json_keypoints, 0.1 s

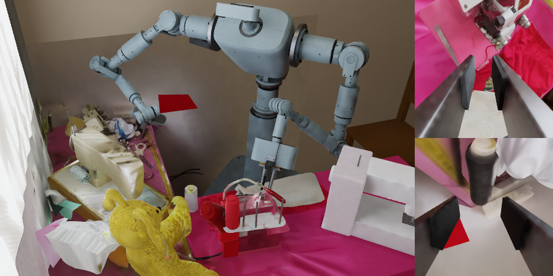R 117 -519 76, -49 -62 -61, 45 -78 43, 55. L 370 218 137, 50 2 -87, 5 -100 0, 21. Camera 1469 558 1132, -73 -39 -56, -47 88 0
{"right": {"points": [175.9, -444.5, 149.9, 99.7, -489.1, 60.3, 133.5, -548.1, 92.6]}, "left": {"points": [309.8, 215.1, 240.5, 371.0, 197.3, 136.8, 368.9, 238.2, 136.6]}}

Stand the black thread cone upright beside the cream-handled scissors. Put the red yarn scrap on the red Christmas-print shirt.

{"right": {"points": [176.0, -444.6, 149.9, 100.2, -489.9, 60.7, 133.3, -547.5, 92.3]}, "left": {"points": [311.5, 216.9, 240.0, 373.3, 199.3, 136.7, 371.1, 239.2, 136.3]}}
